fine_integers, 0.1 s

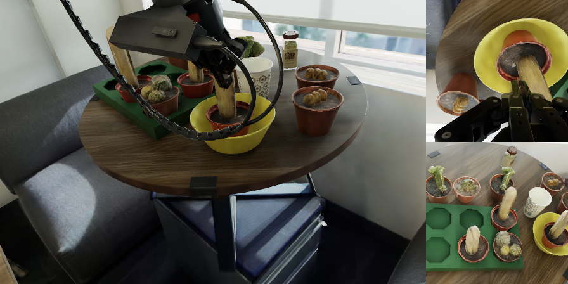R 555 -241 164, 39 4 -92, -14 99 -1, 6. Camera 229 -578 379, 52 62 -59, 71 -70 -11
55549,-24100,16437,-1913,27321,221,578

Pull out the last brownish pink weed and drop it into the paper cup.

59668,-26026,20554,-353,27923,23,0
